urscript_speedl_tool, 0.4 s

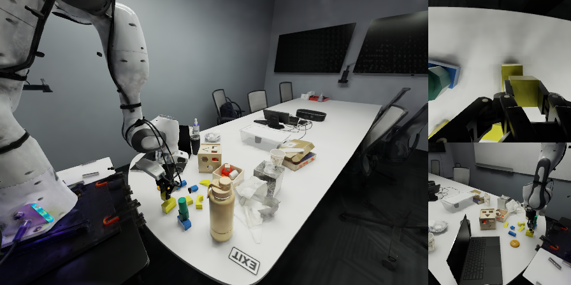R -222 500 496, -14 98 -16, -81 -2 58, 30. Camera 584, -1 44 90, 100 1 0

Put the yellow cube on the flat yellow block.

speedl(in_tool([-0.001, 0.001, 0.000, 0.00, -0.01, 0.00]), a=5)
rq_move(254)
